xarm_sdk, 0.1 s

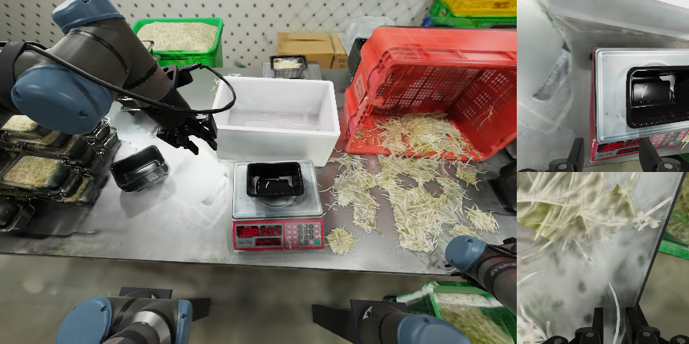R 178 -613 14, 0 0 -100, -95 -31 0, 22. L 395 151 327, 3 -30 -95, 6 -95 31, 50. Camera 78 -9 742, 52 4 -86, 5 -100 -2
right.set_servo_cartesian([177.6, -612.7, 13.8, 180.0, 0.2, -71.8])
right.set_gripper_position(213)
left.set_servo_cartesian([395.2, 151.2, 327.1, 162.2, -0.3, 4.0])
left.set_gripper_position(486)

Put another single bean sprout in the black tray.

right.set_servo_cartesian([177.6, -612.6, 13.8, 180.0, 0.2, -71.9])
right.set_gripper_position(205)
left.set_servo_cartesian([395.2, 151.2, 327.0, 162.1, -0.3, 4.0])
left.set_gripper_position(483)
